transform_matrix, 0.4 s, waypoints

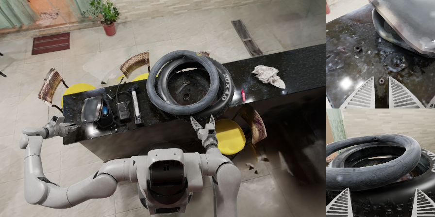R 349 -251 147, 92 2 -39, 2 -100 0, 118. L 382 583 52, 48 -29 -83, -50 -87 1, 25. Camera -130 14 1231, 46 -2 -89, -6 -100 -1
right matrix: 0.391 0.019 0.920 0.349 0.005 -1.000 0.019 -0.251 0.920 -0.002 -0.391 0.147; gripper: 0.118
left matrix: 0.723 -0.496 0.481 0.382 -0.405 -0.868 -0.287 0.583 0.560 0.012 -0.828 0.052; gripper: 0.025

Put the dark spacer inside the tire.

left matrix: 0.723 -0.500 0.476 0.390 -0.417 -0.866 -0.276 0.576 0.550 0.001 -0.835 0.018; gripper: 0.026
